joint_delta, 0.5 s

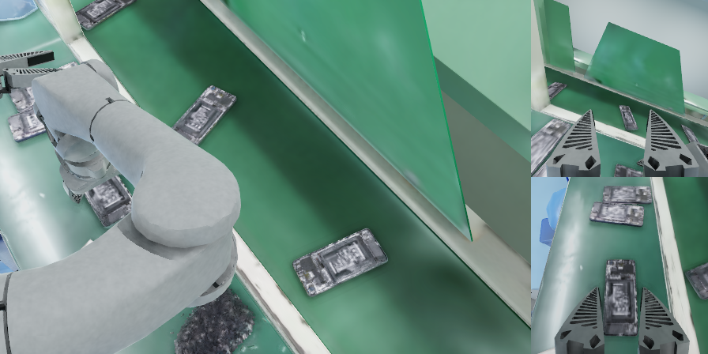R joints 30 -20 -104 -116 88 -58 -16, 293 134 22, 0 34 -94, 100 0 0, 93. L joints 124 -14 -14 -167 -25 30 -8, 342 271 202, 92 0 -39, 14 -93 33, 119. Camera 262 -451 834, 31 43 -85, 81 -59 0

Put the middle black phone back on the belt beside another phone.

R537463524452553478487502 L500500500500500500500499
